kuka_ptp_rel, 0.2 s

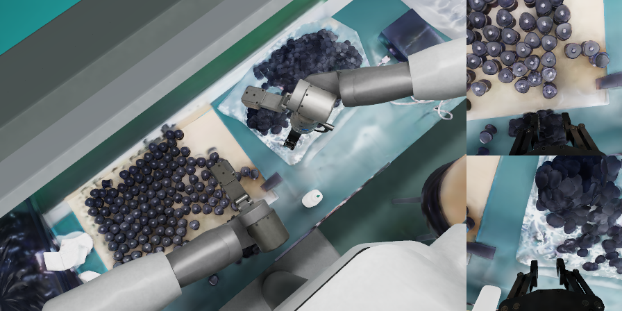R joints 61 59 -96 -106 118 54 -46, 312 -238 54, 1 0 -100, 43 -90 1, 26. L joints -64 15 108 -108 -137 -8 77, 246 -24 59, 21 -2 -98, -13 -99 0, 32. Camera 193 45 1054, 17 -14 -98, -64 -77 0

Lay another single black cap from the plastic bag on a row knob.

R: PTP_REL {A1 0.03, A2 1.38, A3 0.06, A4 1.12, A5 -6.95, A6 3.12, A7 7.32}
R: GRIP(25.0)
L: PTP_REL {A1 0.45, A2 -3.34, A3 -1.56, A4 4.05, A5 -1.63, A6 -1.42, A7 1.18}
L: GRIP(32.2)
